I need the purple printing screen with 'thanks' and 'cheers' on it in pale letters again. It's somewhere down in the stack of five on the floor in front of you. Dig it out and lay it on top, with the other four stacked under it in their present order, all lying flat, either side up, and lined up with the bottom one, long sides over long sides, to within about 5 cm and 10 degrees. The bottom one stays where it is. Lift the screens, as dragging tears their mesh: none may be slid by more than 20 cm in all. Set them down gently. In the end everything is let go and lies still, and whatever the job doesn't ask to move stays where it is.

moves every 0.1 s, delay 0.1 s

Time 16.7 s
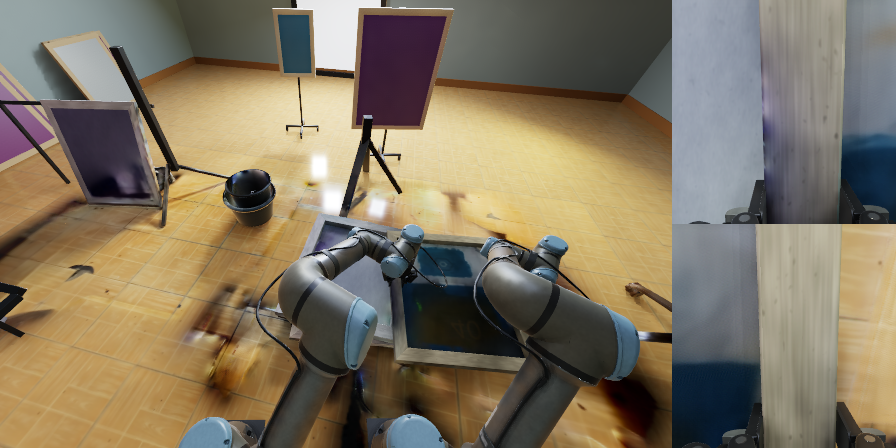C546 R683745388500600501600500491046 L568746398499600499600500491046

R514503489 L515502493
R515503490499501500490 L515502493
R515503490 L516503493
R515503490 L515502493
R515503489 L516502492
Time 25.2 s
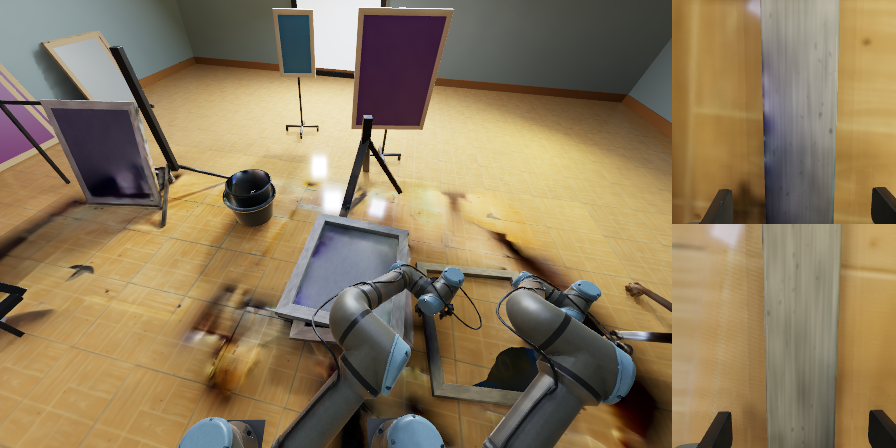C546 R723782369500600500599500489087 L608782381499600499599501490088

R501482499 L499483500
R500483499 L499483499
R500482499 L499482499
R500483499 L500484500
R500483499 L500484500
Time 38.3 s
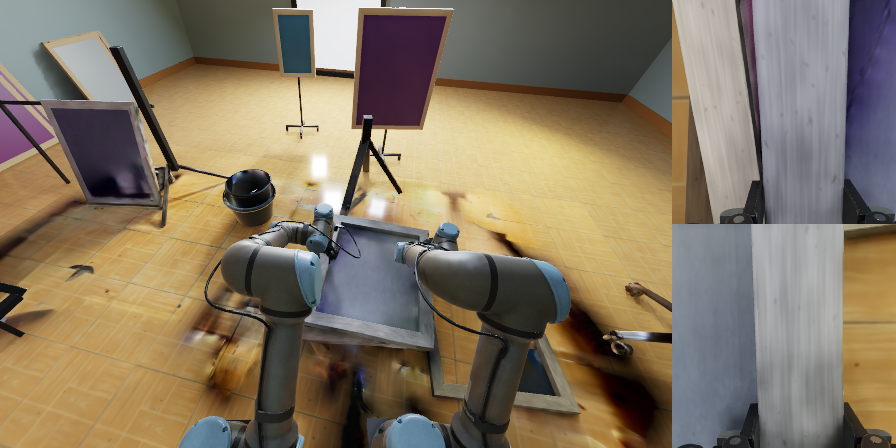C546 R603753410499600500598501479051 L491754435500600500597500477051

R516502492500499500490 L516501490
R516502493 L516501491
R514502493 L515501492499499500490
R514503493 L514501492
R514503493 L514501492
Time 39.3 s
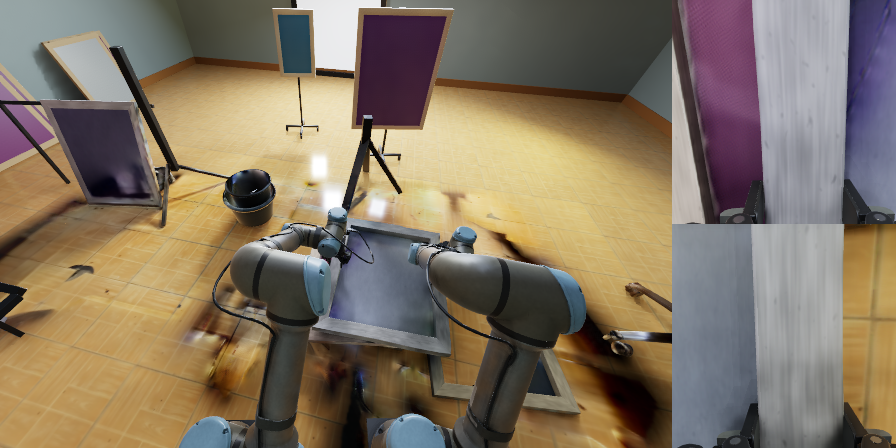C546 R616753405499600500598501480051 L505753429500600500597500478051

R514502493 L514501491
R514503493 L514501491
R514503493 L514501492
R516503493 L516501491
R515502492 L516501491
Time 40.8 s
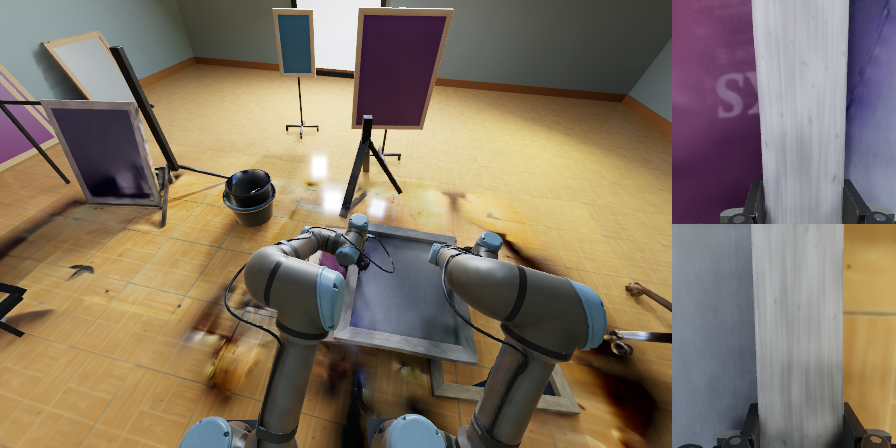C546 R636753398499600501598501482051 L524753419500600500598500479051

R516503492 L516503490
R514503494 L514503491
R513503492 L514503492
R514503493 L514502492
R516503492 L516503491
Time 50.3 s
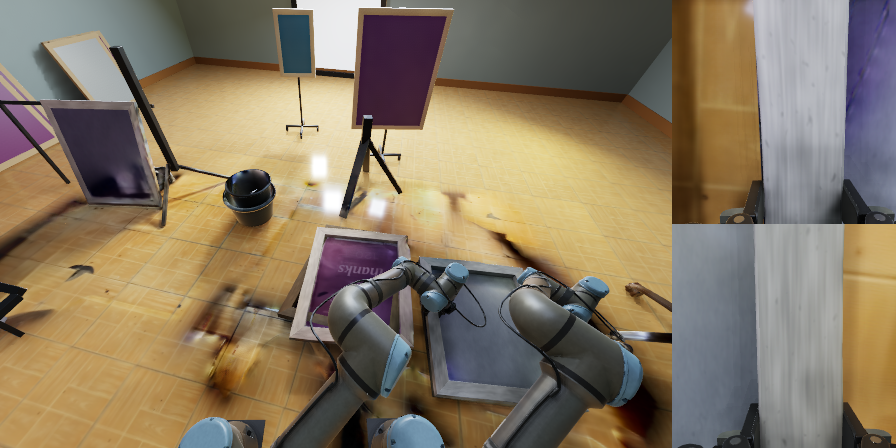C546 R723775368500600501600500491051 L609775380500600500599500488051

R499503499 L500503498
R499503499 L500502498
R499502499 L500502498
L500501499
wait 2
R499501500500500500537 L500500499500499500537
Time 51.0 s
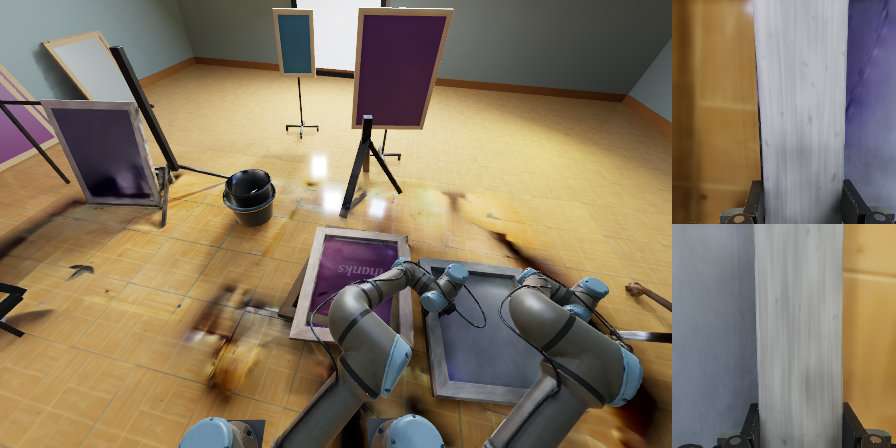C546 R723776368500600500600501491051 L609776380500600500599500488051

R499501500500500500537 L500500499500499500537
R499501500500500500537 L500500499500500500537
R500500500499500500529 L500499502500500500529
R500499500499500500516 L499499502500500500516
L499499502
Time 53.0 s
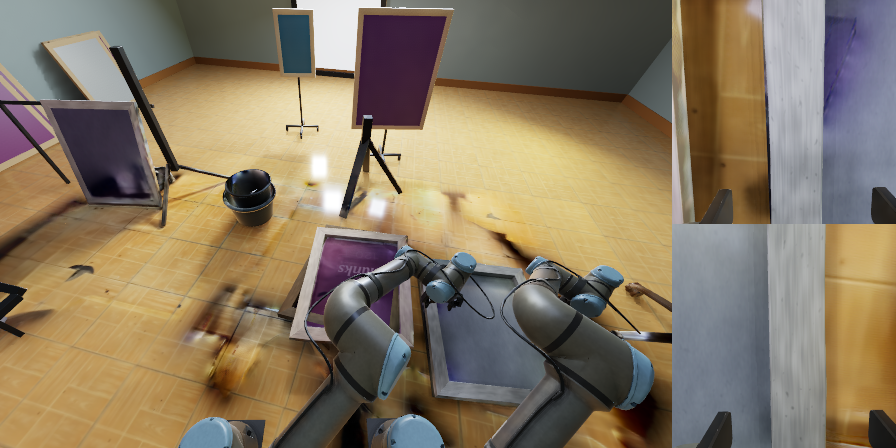C546 R722759368499600500600501491087 L609759379500600499599500488088

R501495500 L500496501
R501496500 L500497501
R501496500 L500498500
R501498500 L500498500
hold
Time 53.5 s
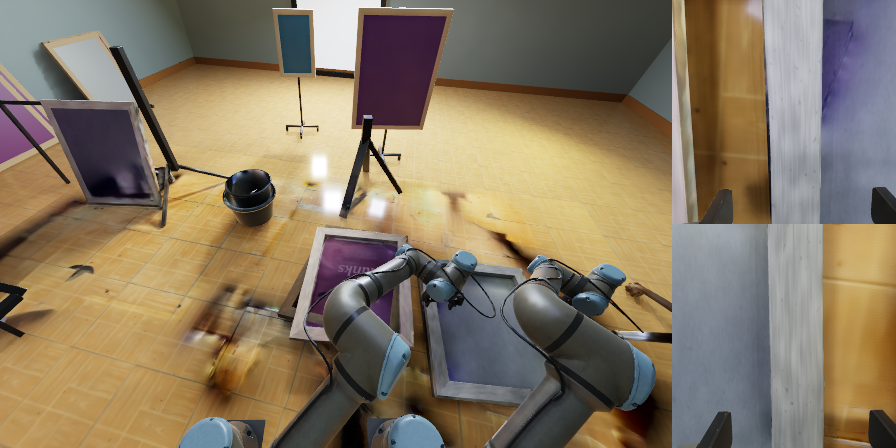C546 R722757368499600500600501491087 L609757379500600499599500488088

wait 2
L492499510
L468499535
L430500568
L390500595
L418500567
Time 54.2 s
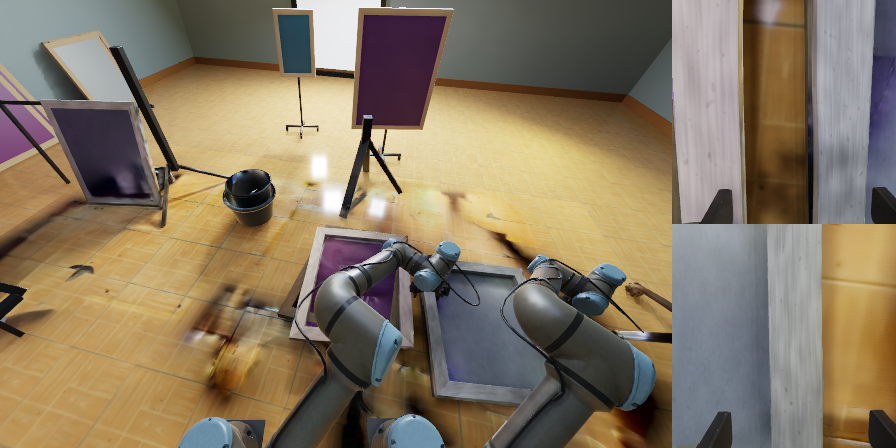C546 R723757368499600500600501491087 L593757394500600499599500488088

L399499569
L372500569
L382500562
L377500548
L367501537501501500500
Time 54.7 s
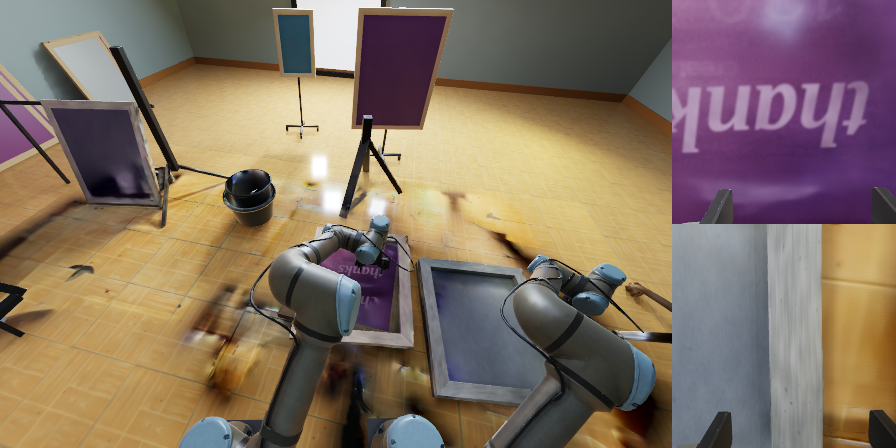C546 R723757368499600500600501491087 L543757422500600499599500488088

L379501532
L392500517
L399501507
L379502503
L425500499
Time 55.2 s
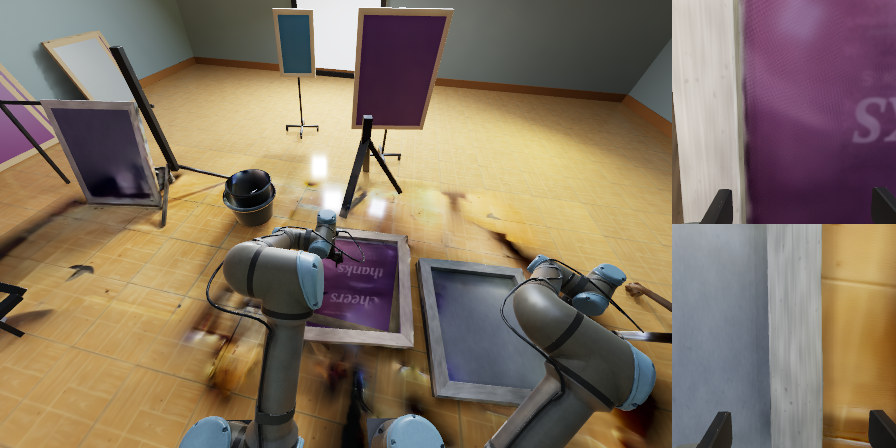C546 R723757368499600500600501491087 L488757430500600500599500487088

L467501498
L492500499
hold
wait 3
R492500509
R470500532
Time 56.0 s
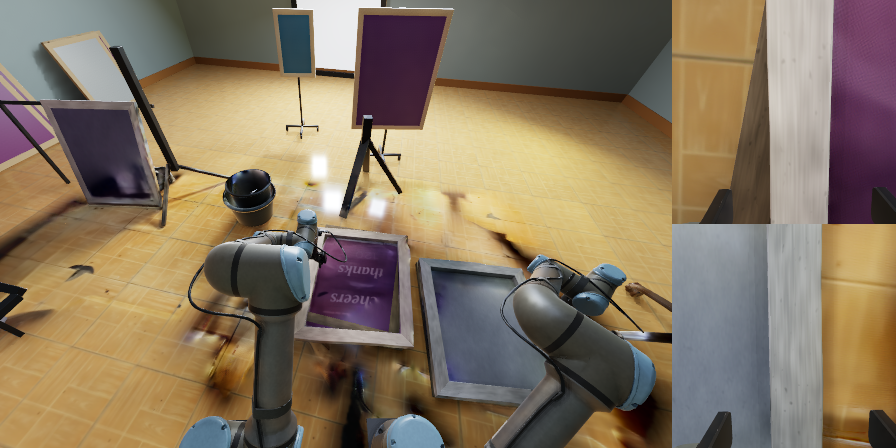C546 R723757368499600500600500491087 L475757429500600500599500487088

R436500564
R399498590500501500500
R367498601501502500500
R405498566
R391499560
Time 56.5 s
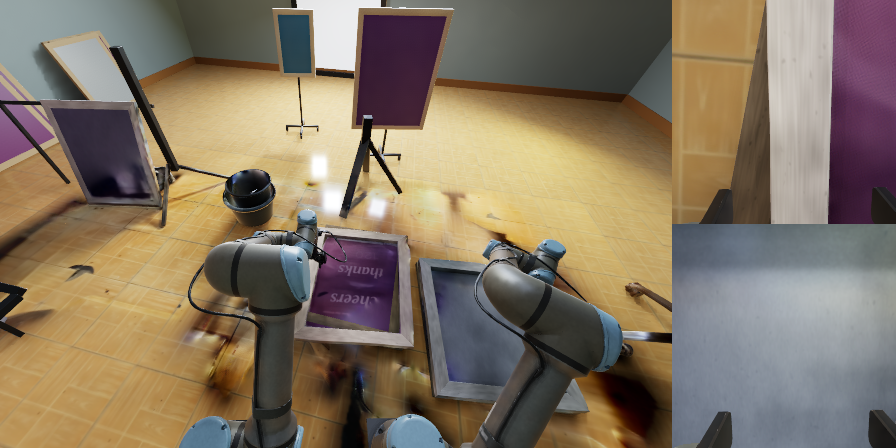C546 R685757398500600500599500489087 L475757429500600500599500487088

R369500556500502500500
R380500549
R381499534
R375500521500501500500
R386500518
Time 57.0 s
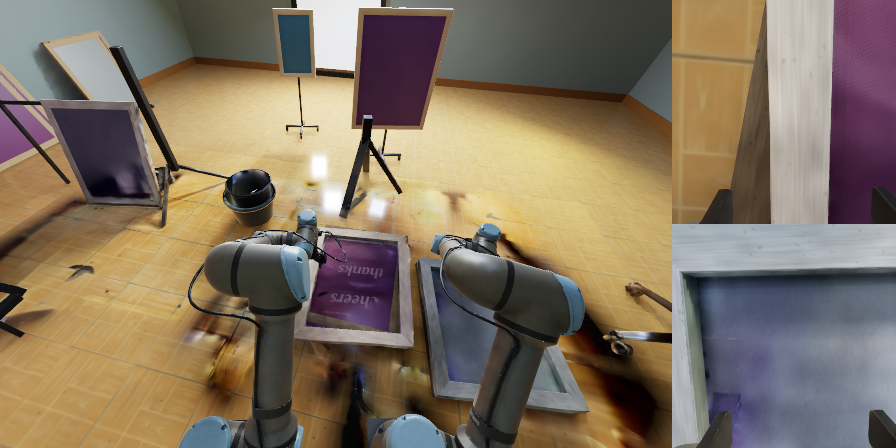C546 R635757415500600500599500487087 L475757429500600500599500487088

R401500505
R409501497500501500500
R394501492
R435500493
R471500495
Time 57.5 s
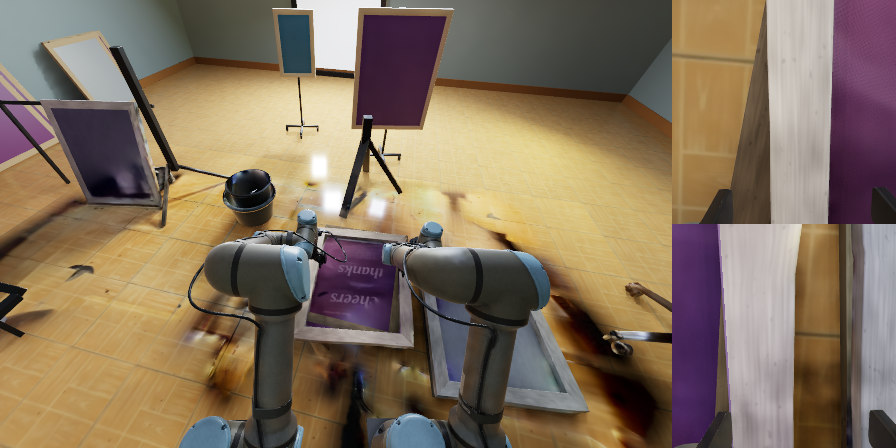C546 R588758415500600500599500486087 L475757429500600500599500487088

R492500499
R498499499
hold
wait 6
R500506500500501500484 L501506500499501500485
R500512500499501500484 L501512500499501500485
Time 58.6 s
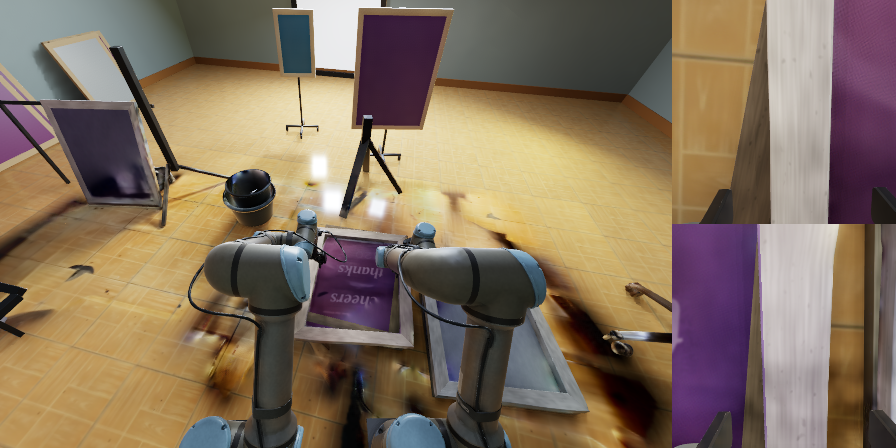C546 R584757414500600500599500486087 L475758429500600500599500487088

R500518500499501500485 L501517501499501500485
R499519499 L501517501
R499517500 L501516500
R499516499 L501514500
R500515499 L501513500
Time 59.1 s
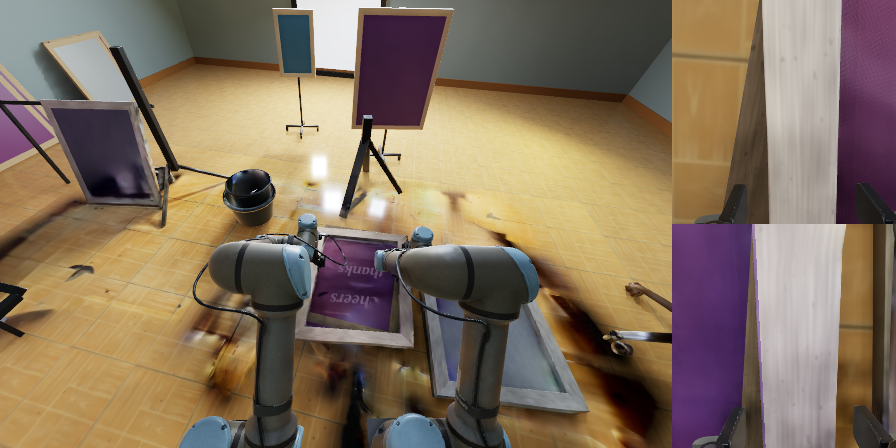C546 R583764414500600499599500485071 L475764429500600499599500486072

R500513500 L501513500
R500510500 L501509500
R500507500 L501506500
R500505500 L501504500
R500504500500500500490 L501503500500500500487
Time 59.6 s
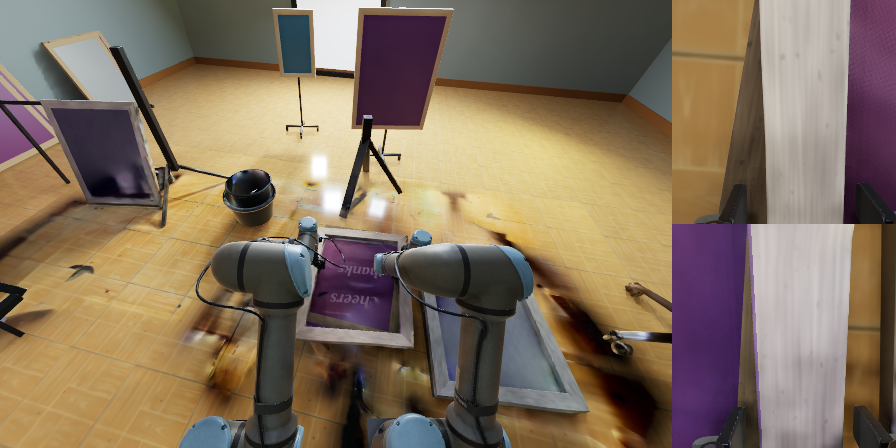C546 R583768414500600499599500485071 L475768429500600499599500486072

R500503500500500500490 L501502499500500500487
R500502500500500500480 L501500500500500500477
R500501499500500500489 L501499500500500500490
R500499499500500500477 L501498500500500500477
R501498499500500500487 L500497500500500500485
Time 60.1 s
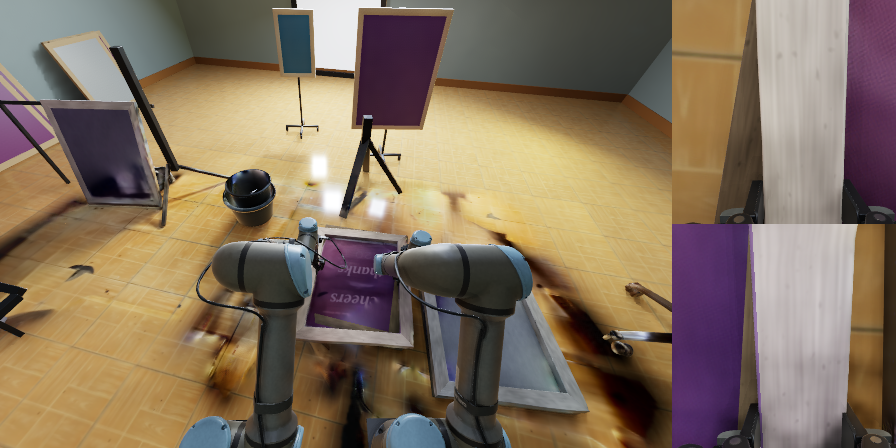C546 R583769414500600500599500485051 L475769429500600499599500486051

R501497500500500500460 L500496500500500500460
R501495500500500500460 L500494501500500500460
R502489501500500500460 L501489501500500500460
R502484501 L501483502
R502480502 L501480502
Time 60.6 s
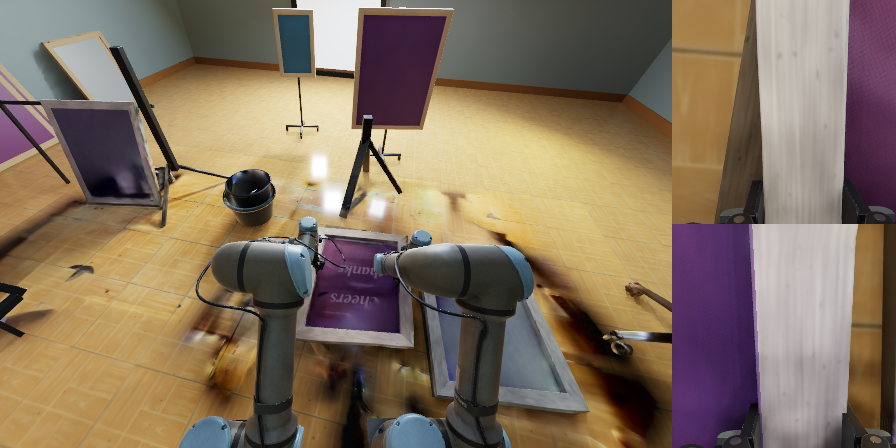C546 R583767413500600499599500485051 L475767429500600498599500486051

R501480502 L500479503
R501486502 L500486502
R501492502 L500491502
R501498502 L500497502
R501498502 L500497502
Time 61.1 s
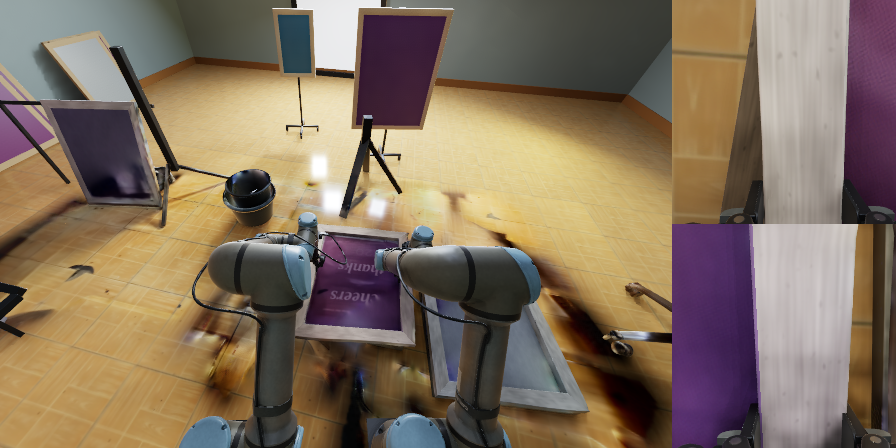C546 R583762413500600499599500485051 L475762429500600498599500486051

R501498502 L500497502
R501498501 L500497502
R501499501 L500498501
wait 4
R495500499 L494499500
R489500499 L488499500
R484500498 L483499500
R483501498 L482500499
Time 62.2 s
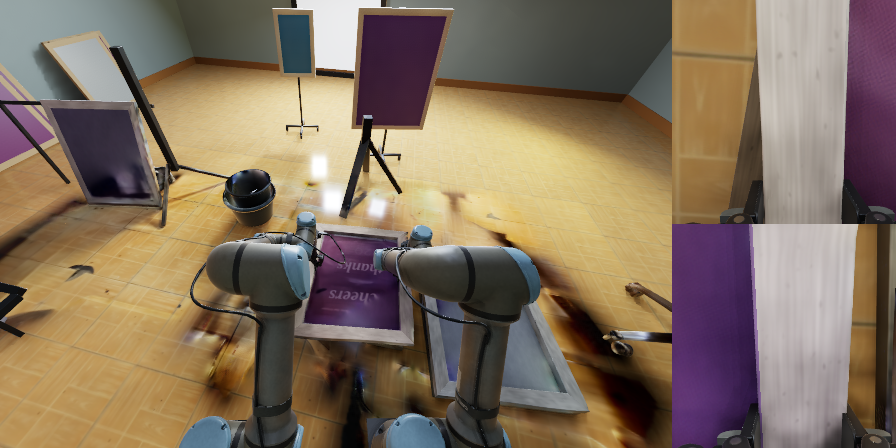C546 R581761414500600499599500485051 L473761429500600499599500486051

R483501497 L482500499
R482501497 L482500499501501500490
R483501497 L482500500
R485501498500501500490 L484500500
R485501498 L484500500
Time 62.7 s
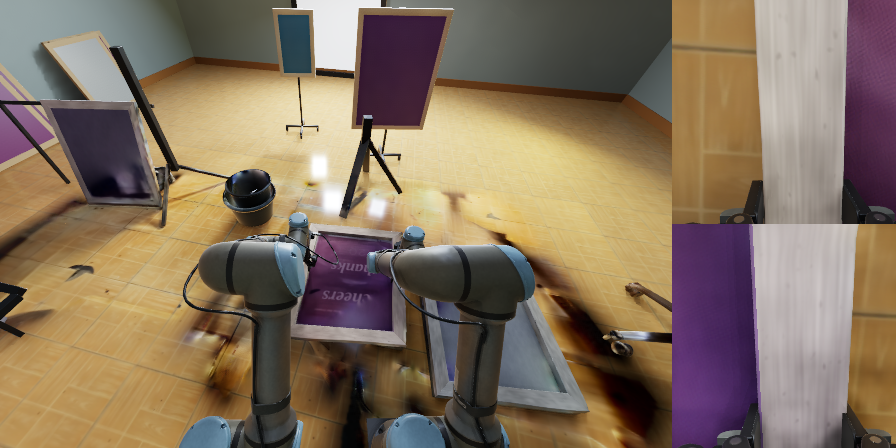C546 R574761413500600499599500485051 L466761429500600499599500485051

R484501497 L483500499
R482501497 L482500499
R483501497 L482500500
R483501497 L482500500
R483501497 L482500500
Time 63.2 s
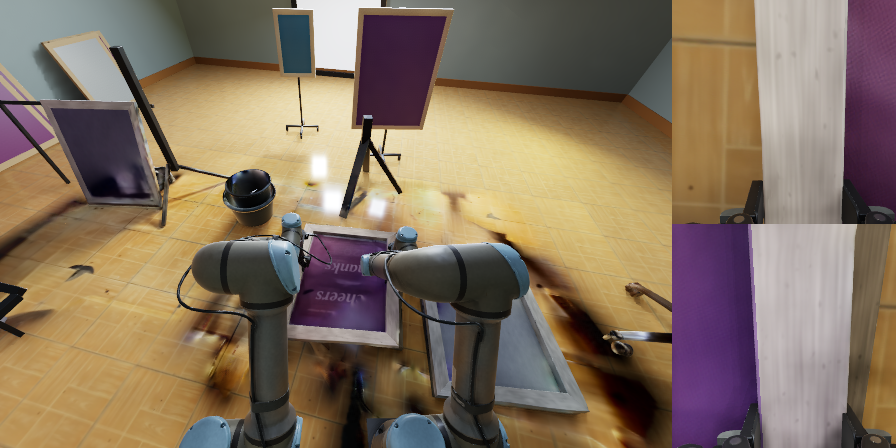C546 R567761412500600500599500484051 L459761428500600499599500485051

R482501497 L482500500
R484501497 L484499500
R484501497 L484499500
R484501497 L484499500500501500490
R483501497 L482500500
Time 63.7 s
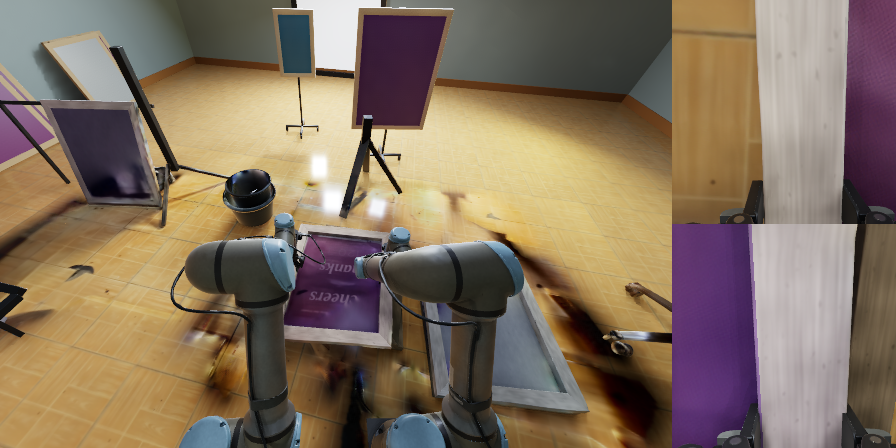C546 R560761411500600500599500484051 L452761427500600499599500485051

R483501496499501500490 L482500500
R483501497 L482500499
R483501497 L482500499
R483501497 L482500499
R485501497 L484500500
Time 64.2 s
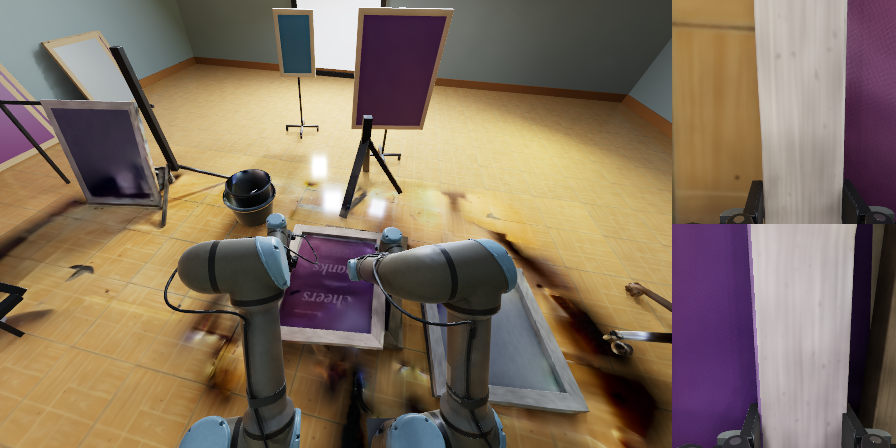C546 R552761410500600499598500483051 L445761427501600499599499484051

R485501497 L484499500
R484501496 L484500500
R483501496 L482499500
R483501496 L482500500
R483501497 L482499500
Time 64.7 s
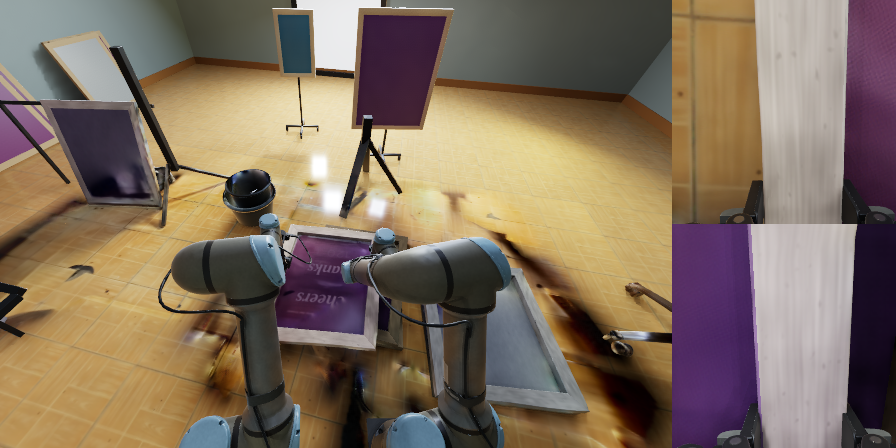C546 R545761409500600499598500482051 L438761427501600499599499484051

R483501496 L482500500
R483501496500501500490 L482499500500501501490
R485502496 L484500500
R484501497 L484499500
R484501498 L484500499
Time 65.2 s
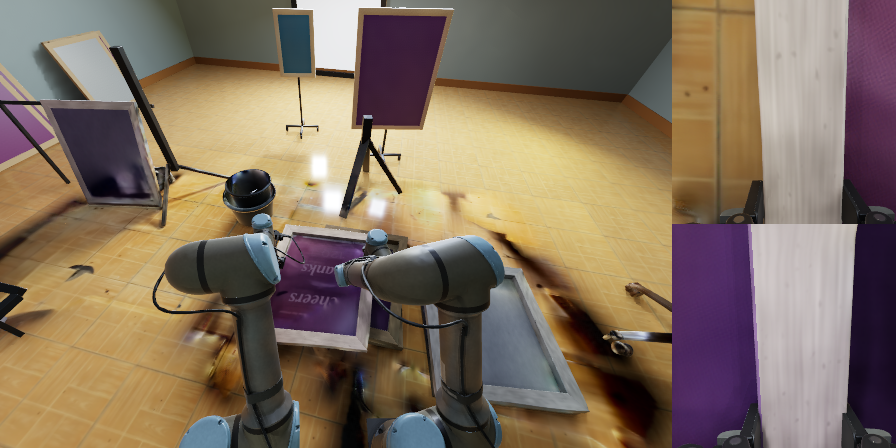C546 R538761408500600499598500482051 L431761426500600499599500483051

R483501497 L482500499
R483501497 L482500499
R483501497 L482500499
R483501497 L482500499
R483501497 L483500499
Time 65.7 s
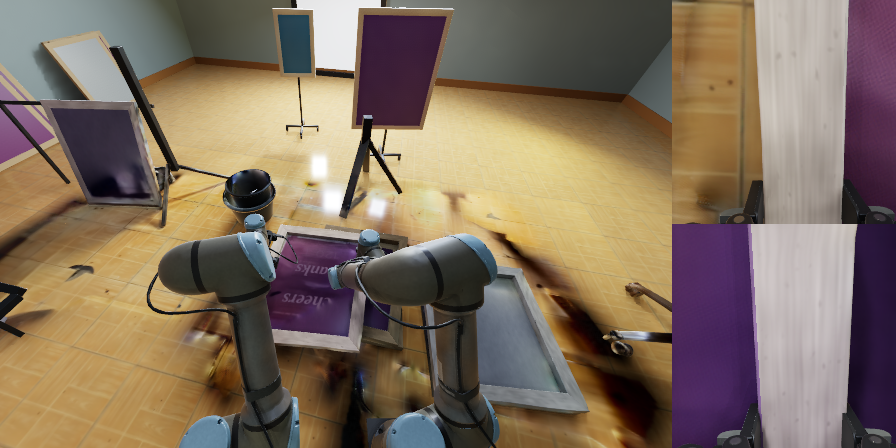C546 R531761407500600499598500482051 L424761426500600499599500483051

R485501497 L484500500
R485501497 L484500500
R484501497 L484500500
R483501496 L482500500
R483501496500501500490 L482500500500501500490
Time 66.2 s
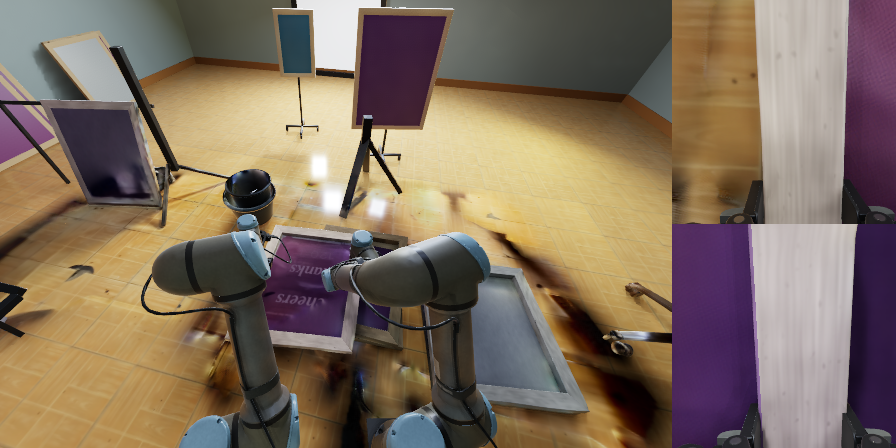C546 R524761406500600500598500481051 L417761425500600499599500483051

R483501496 L482500500
R483501497 L482500500
R483501497 L483501499
R485501498 L484501499
R485501498 L484501499
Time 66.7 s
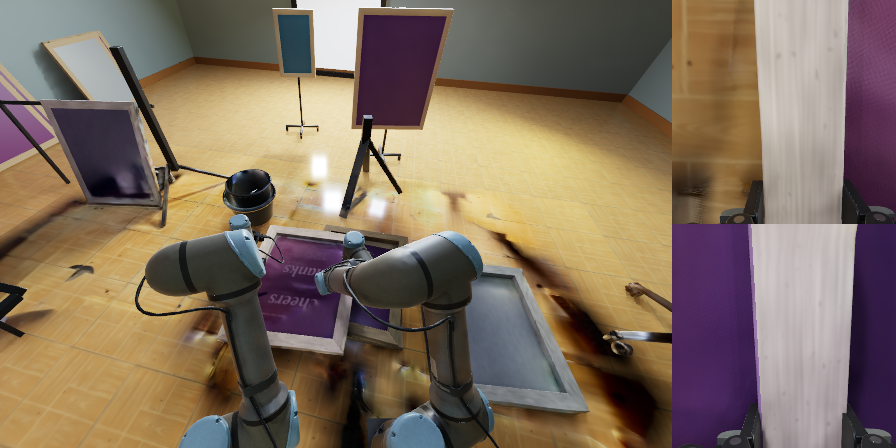C546 R517761405500600500598500481051 L409761424500600499598500482051

R485501498 L484501500
R483502497 L483501500
R483502497 L482501500
R483503497 L482502499
R483503497 L482502499
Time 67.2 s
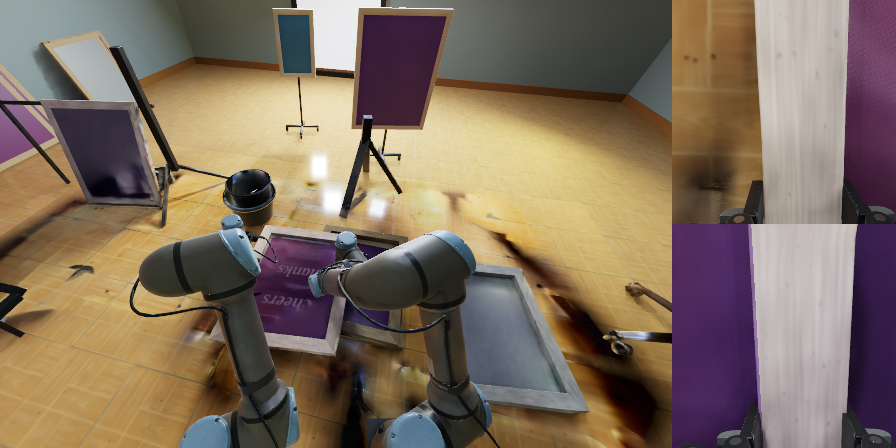C546 R510761404499600500598501480051 L403761424500600499598500482051

R483503496 L483502499
R485502496499501499490 L484501500
R485502496 L485501500500501500490
R485502497 L484501500
R484503497 L483502499
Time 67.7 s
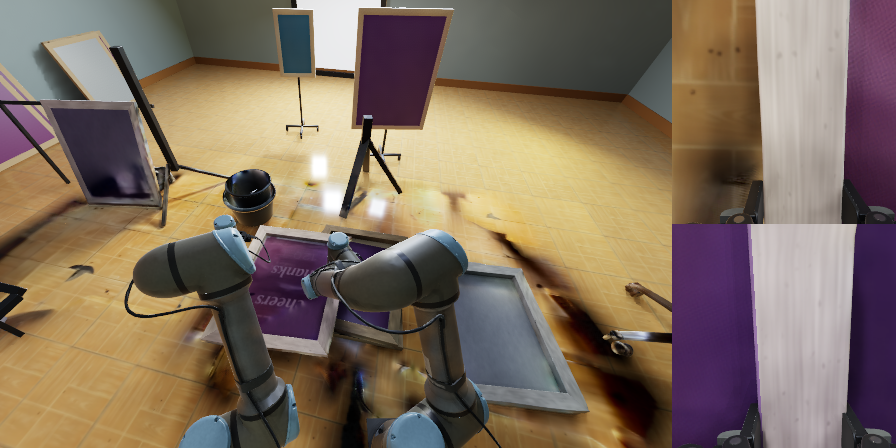C546 R503761403500600500598500480051 L396761423500600499598500481051

R484503497 L483502499
R483503497 L483502499
R483502497 L483501500
R483502496 L483501500
R485502496 L485501500
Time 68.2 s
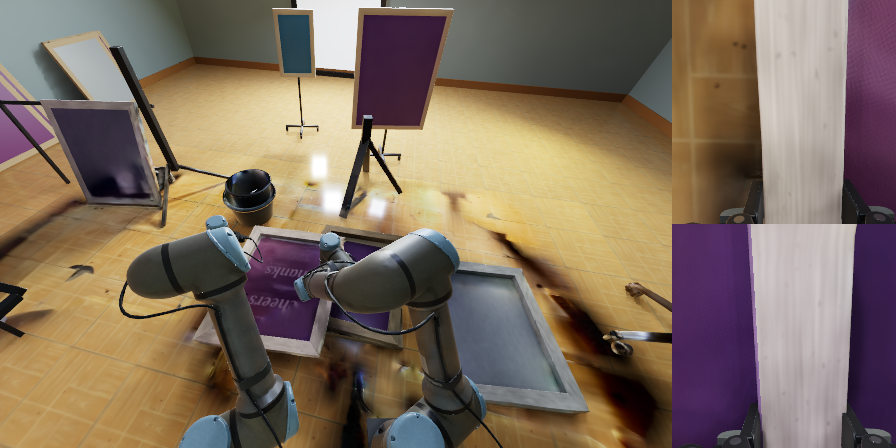C546 R495761402500600500598500479051 L388761423500600499598500481051

R485503496 L484502499
R485503497 L484502499
R483503496 L483502499
R483502496499501500490 L483501500
R483503496 L483501500
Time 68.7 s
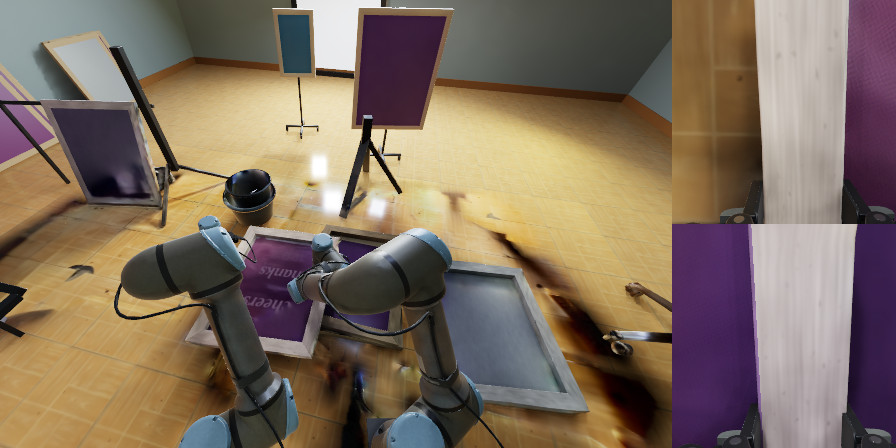C546 R488761401500600500598500479051 L382761422500600499598500481051

R483503496 L482501500500501500490
R483503497 L483502499
R485502497 L485502499
R486502497 L485502499
R485502497 L484502499
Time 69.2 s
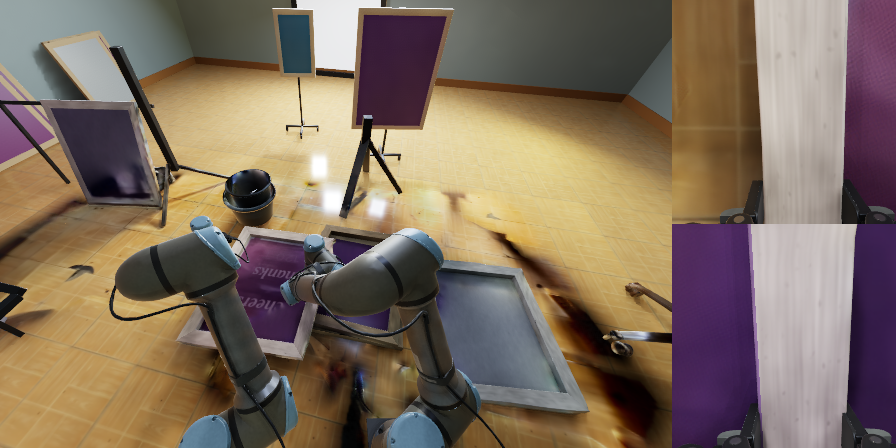C546 R481761400500600499598500478051 L375761422500600499598500480051

R483502497 L482502499
R483502497 L482501499
R483502496 L483501499
R483503496 L483502499
R483503496 L483502500
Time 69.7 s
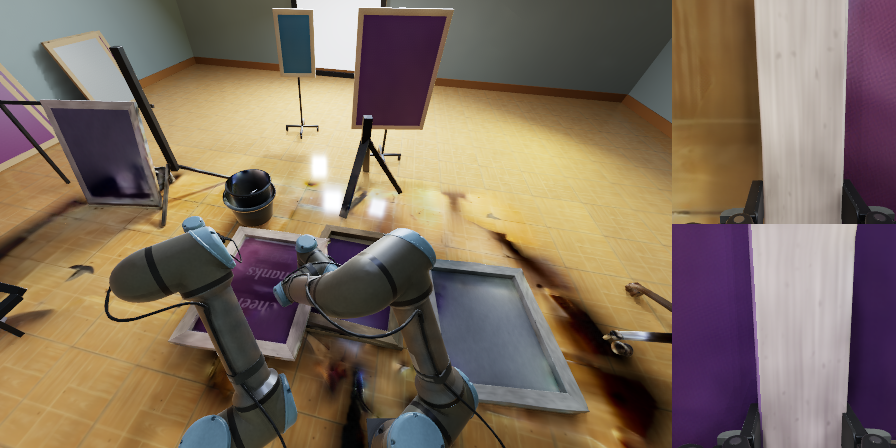C546 R474761399500600500598500478051 L367761421500600499598500480051

R485503497500501500490 L485502500
R485502497 L485501500
R485503497 L484502499500501500490
R483502497 L482502499
R483502497 L483502499
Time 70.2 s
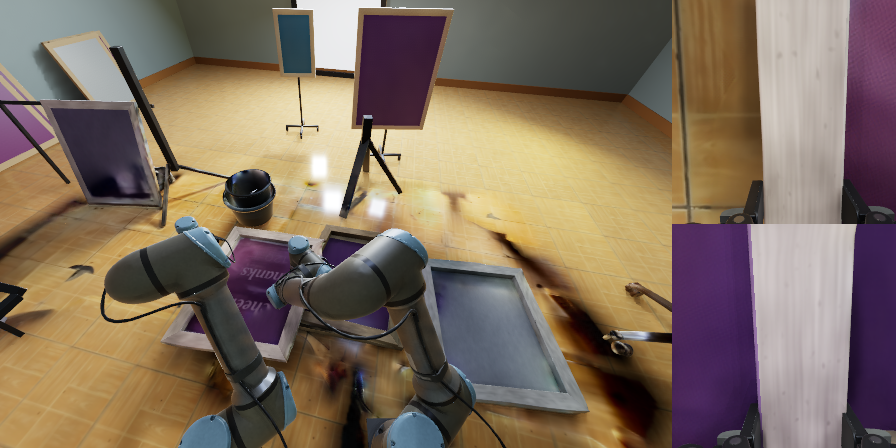C546 R467761398500600500597500477051 L361761421500600499598500479051

R483502497 L483501499
R484503497 L483502499
R484503496 L483502499
R486503496 L485502499
R485502496 L484501499
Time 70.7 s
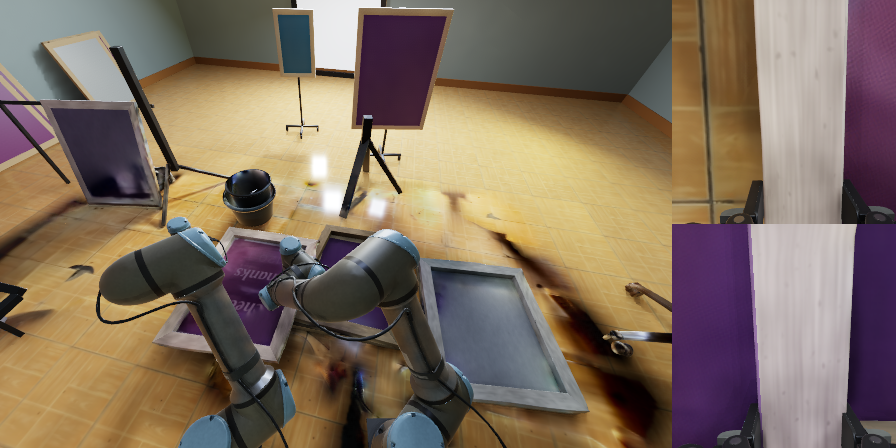C546 R460761397499600500597501477051 L353761420500600499598500479051

R485503496 L484502499
R483503496 L482502500
R483503496 L483502500
R483502496499501499490 L482501500
R483503496 L483501499500501500490
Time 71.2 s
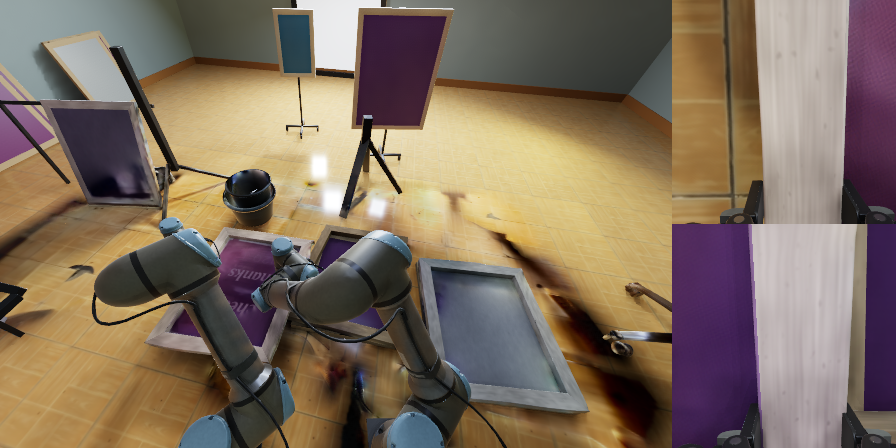C546 R453761396499600500597501477051 L346761420500600499598500479051

R483503496 L483501500
R486503497 L485502499
R486503497 L485502499
R485503497 L485502499
R484503497 L483502499
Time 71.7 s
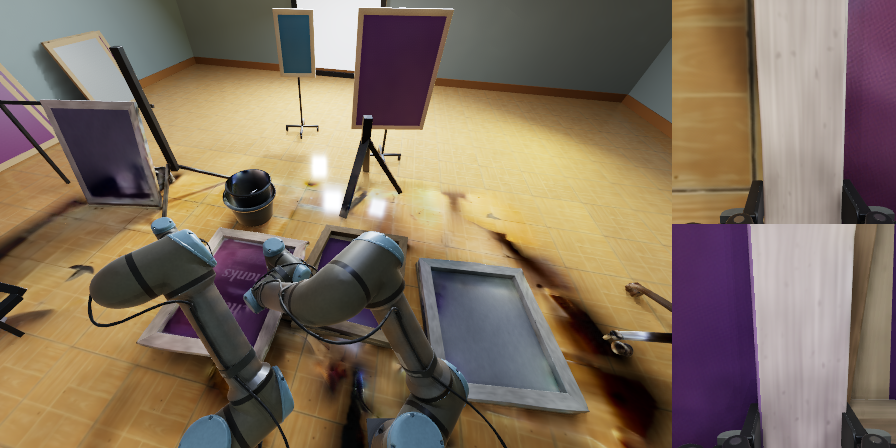C546 R446761395500600500597500476051 L339761419500600499598500478051

R484503496 L483502499
R483503496 L483502499
R483502496 L483501499
R483503496 L483501499
R485503496 L485502500
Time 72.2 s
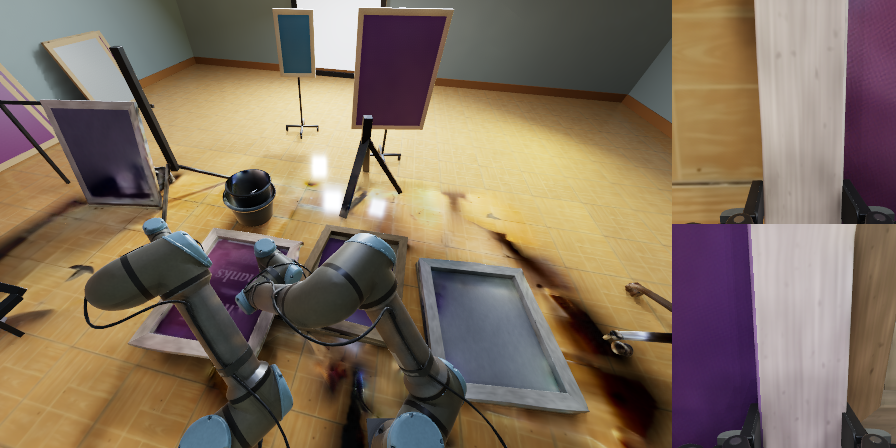C546 R438761394500600500597500476051 L332761419500600499597500478051

R485504496 L485503500
R485505496500501500490 L485504500
R484506496 L483505499500501500490
R484506496 L483505499
R484506497 L483505499
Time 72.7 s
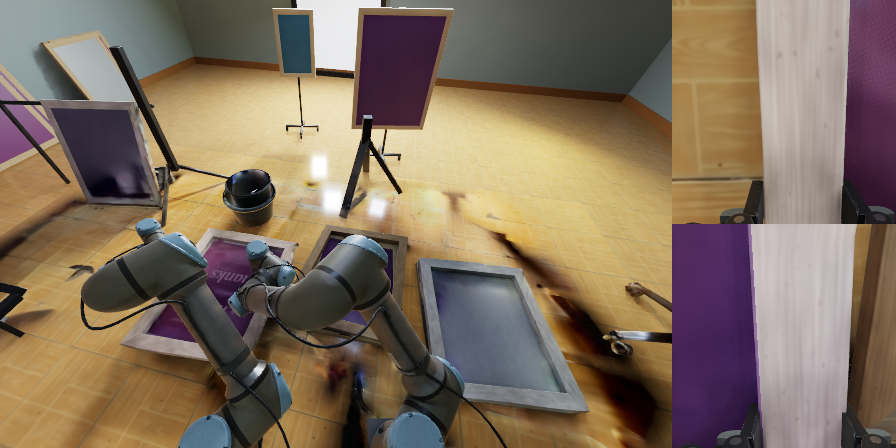C546 R431762393500600500597500475051 L325762418500600499597500477051

R486505497 L485504499
R487508497 L487508499
R488511497 L488510499
R488514497 L487513499
R487514497 L487513500
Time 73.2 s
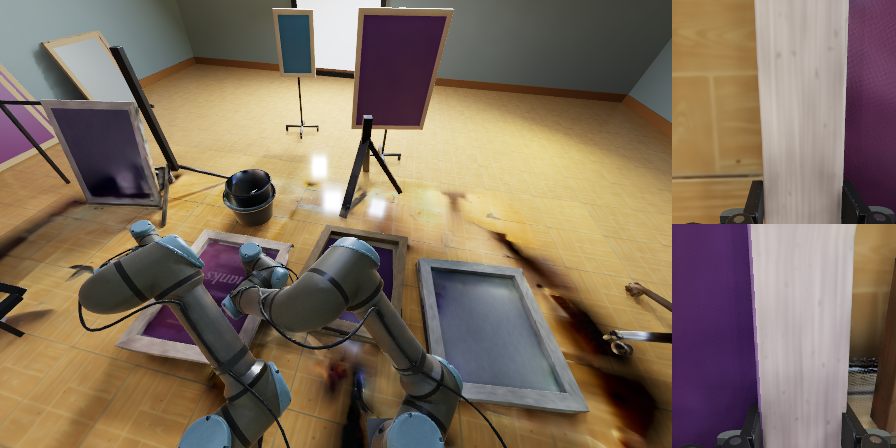C546 R425764392500600500597500475051 L319764418500600499597500477051

R488513497 L487512499
R490515497 L489514500
R492517497 L492515500
R494519497 L494518500
R494518497 L493516500
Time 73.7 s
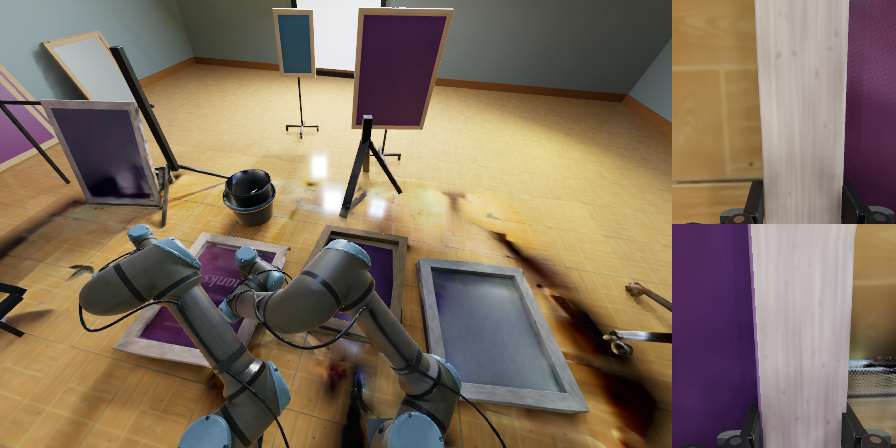C546 R421769392499600500597501475051 L315770417500600499597500477051

R495517497 L494516500
R495516498 L494514500
R497511498 L496510500
R498510498 L497509500
R499510497 L499509500
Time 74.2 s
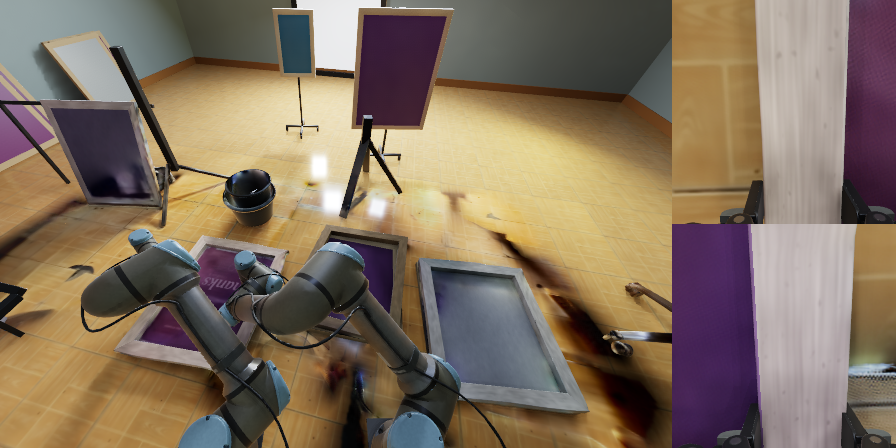C546 R419775392500600500597500475051 L313775417500600499597500477051

R499513498 L499511500
R499512498 L499510500
R500511498 L499510500
R500510498 L499509500
R500510498 L499509500
